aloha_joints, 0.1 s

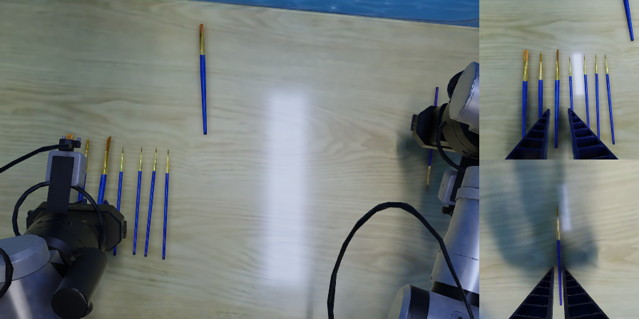R joints -46 -18 -21 -52 -6 86 80, 455 -339 14, 1 0 -100, 5 100 0, 14. L joints -25 45 -56 -128 11 88 14, 302 151 60, 46 2 -89, 5 -100 0, 27. Camera 244 -62 971, 15 2 -99, 10 -99 0
[-0.440, 0.781, -0.983, -2.236, 0.192, 1.543, 0.253, 0.26, -0.805, -0.310, -0.368, -0.908, -0.106, 1.504, 1.398, 0.13]

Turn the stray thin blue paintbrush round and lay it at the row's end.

[-0.551, 0.589, -0.946, -2.050, 0.167, 1.591, 0.297, 0.26, -0.804, -0.307, -0.367, -0.897, -0.105, 1.492, 1.398, 0.00]
